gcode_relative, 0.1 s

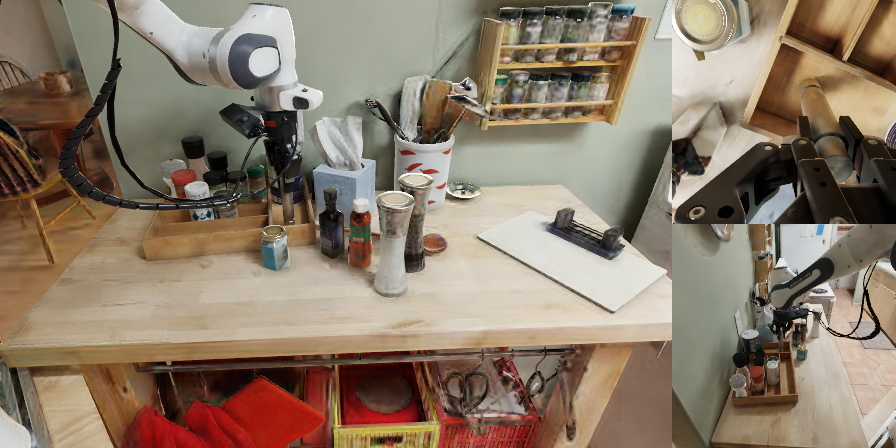R 614 133 126, 1 0 -100, 17 98 0, 26. Camera 165 -562 510, 56 66 -51, 75 -66 -3

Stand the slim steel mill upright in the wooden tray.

G91 G1 X-1.6 Y-0.9 Z-0.8 A-0.1 B0.7 C0.0 S59.3
